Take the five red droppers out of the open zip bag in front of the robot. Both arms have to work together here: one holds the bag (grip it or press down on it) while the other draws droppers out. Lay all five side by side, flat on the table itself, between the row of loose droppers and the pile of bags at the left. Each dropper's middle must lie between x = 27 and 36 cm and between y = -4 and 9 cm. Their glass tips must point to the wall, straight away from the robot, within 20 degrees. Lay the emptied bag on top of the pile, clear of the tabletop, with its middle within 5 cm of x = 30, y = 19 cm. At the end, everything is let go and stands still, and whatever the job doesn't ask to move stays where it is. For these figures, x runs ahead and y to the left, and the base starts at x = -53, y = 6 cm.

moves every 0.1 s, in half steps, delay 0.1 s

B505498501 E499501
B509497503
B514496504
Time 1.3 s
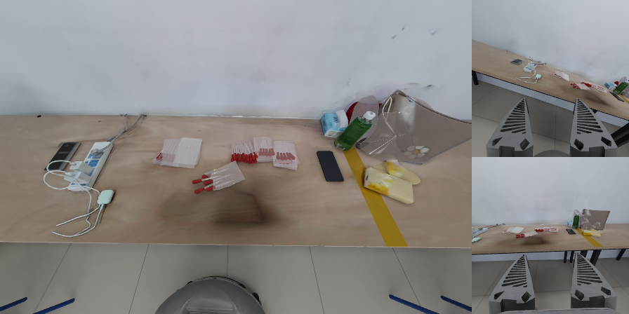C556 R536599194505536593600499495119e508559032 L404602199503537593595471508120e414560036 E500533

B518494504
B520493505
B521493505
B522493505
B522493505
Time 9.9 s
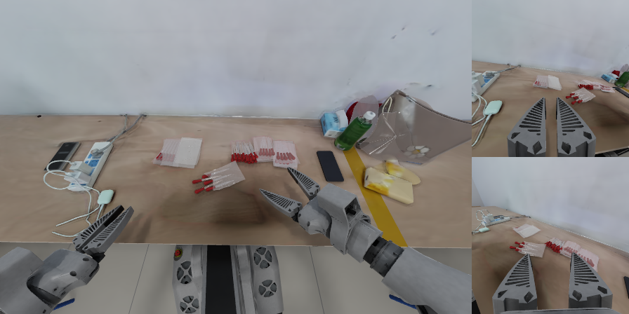C556 R530608300448546572578492562103e577582157 L425610280526540588596483479028e420571123 E500533

R457522542496446485500 L537520536498554516500
R455522542496446485500 L531520537500554516500
R453518543496444487500 L531520537500554516500
R459514546498446488500 L529520539500552516500
R464508551500448486500 L526516540501552518500
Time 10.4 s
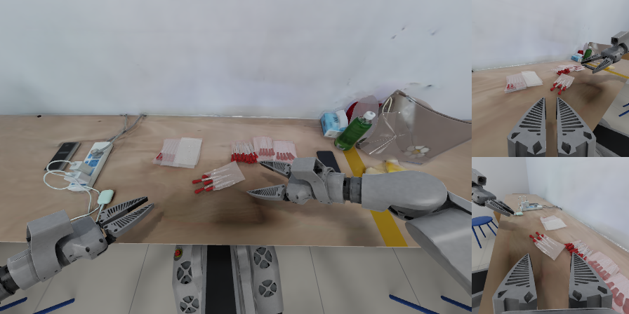C556 R516618307426557535538493592103e598583196 L436618286560547565576492436028e390571147 E500533

R466504553500450486500e518448673 L522514542501552518500
R471496560502452488500e495450667 L520512543501552518500
R476490565504454488500 L515510547504552517500
R476482565505462491500 L513504550506550517500e464444658
R467478558505468495500 L510498556506548517500e482448659
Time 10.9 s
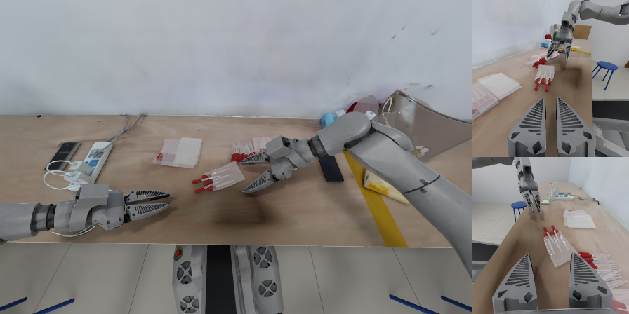C556 R507626312425566496493498600103e597575234 L447627291577557528537495407028e375565181 E500533

R467486542503472496500e472438603 L496484554508532513500
R479480545503476496500 L496474552509518507500
R488476553505480497500 L502488525504510503500e496474540
R483474548506480499500 L500488514e489466521
R484474540506486499500 L488488514
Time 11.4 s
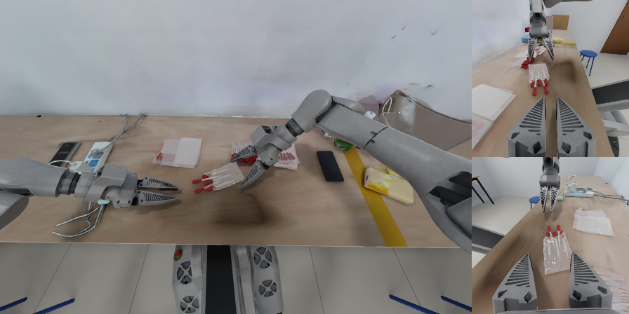C556 R501630316432569476469502595103e588564256 L449628297578562511515498401028e373558204 E500533

R485474534506490501500 L495492509
R489482517504494501500 L499496506
R494482513 L499496504e493482503
R497490506 Le493482503
R499496504 L495494505
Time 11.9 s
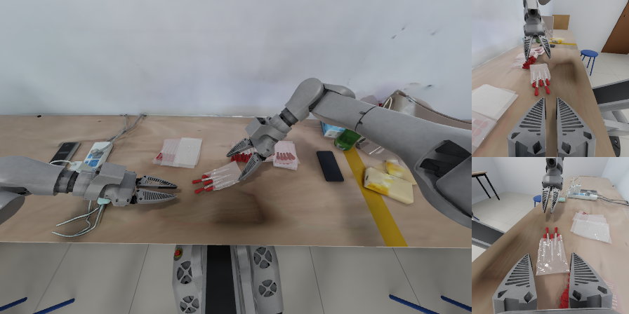C556 R499627321434570473463500593103e583556264 L448627298577562512516499401028e372555205 E500533

hold
L502502498
hold
hold
hold
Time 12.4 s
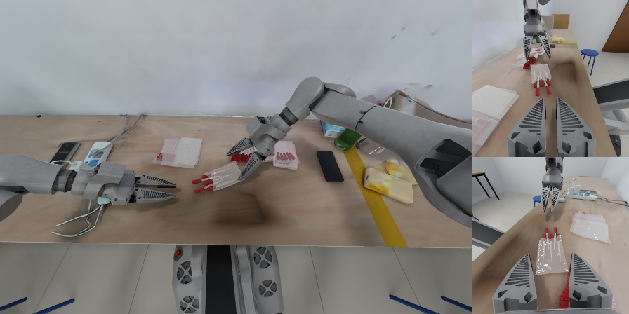C556 R499627321434570474463500593103e583556264 L448627298577563512516500401028e372554205 E500533

hold
hold
R492520499
R484536496498502500500
R485542494
R493532495
